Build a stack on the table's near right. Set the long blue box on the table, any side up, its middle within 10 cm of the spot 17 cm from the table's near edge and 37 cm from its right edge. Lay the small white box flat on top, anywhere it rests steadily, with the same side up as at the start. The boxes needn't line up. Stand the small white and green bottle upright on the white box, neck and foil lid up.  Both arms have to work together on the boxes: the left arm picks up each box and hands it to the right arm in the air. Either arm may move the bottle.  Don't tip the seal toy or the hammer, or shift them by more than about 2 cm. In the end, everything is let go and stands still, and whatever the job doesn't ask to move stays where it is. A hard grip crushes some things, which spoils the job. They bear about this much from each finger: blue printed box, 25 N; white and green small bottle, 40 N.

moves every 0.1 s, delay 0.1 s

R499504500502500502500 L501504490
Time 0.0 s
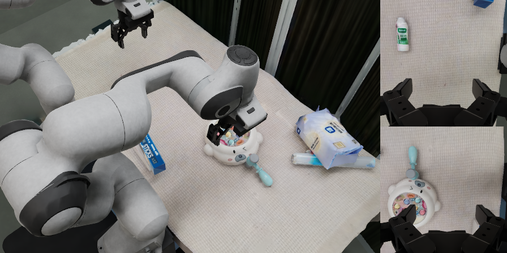C557 R529723390499600500420500440085e435638319 L451725489497600497420496440085e358638418

R498508500505500504500 L503508480499501499500
R497512499508500506500 L504512468499502498500
R497513499509499506500 L504513466
R496513500509499506500 L504514466499501498500
R497508501505500504500 L504509479
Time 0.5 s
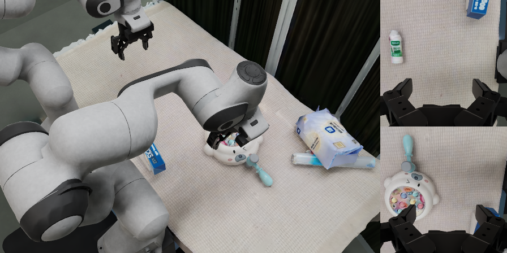C557 R528728390491599511420500440085e436638317 L452729477498600496419496442085e354640417

R497509500505500504500 L504509480499501499500
R496511501507499505500 L504510474499501499500
R496515499510499507500 L505514463499502498500
R498511500507500505500 L503510475
R498509501506500505500 L502509478499501498500
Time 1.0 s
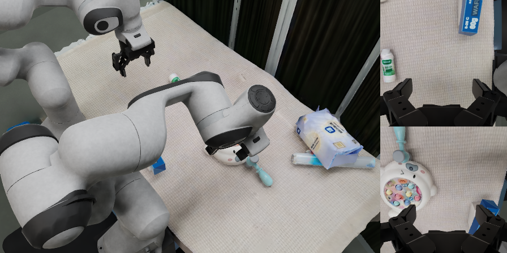C557 R526734389482595524420500440085e439637315 L454735462501600494417497445085e348644416

R497511501507499506500 L504511473
R496515499509499507500 L505515463498502498500
R499510500507500504500 L503510475
R498508501506500504500 L503509478
R497509501507500505500 L504510474499501499500
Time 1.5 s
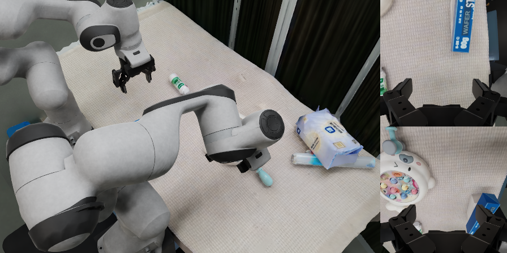C557 R525738389474590534420500440085e443636314 L455740450503600492416498446085e344646418

R496514499508499507500 L506515463
R498510500506499504500 L504511475499501498500
R499506501504500503500 L504510477e499500501
R499504501504500502500 L504511473499501499500e501498502
R498506500504500503500 L504515464499502499500
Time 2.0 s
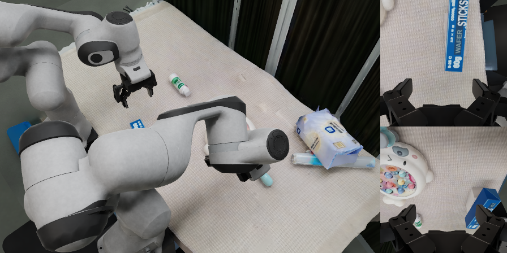C557 R523743389467584543420500439085e448635314 L457745437505599490414499448085e342646421

R500505500502500502500 L504511476
R501502501 L504515483499500499500
L504519485
L503522481499501499500
L503517485
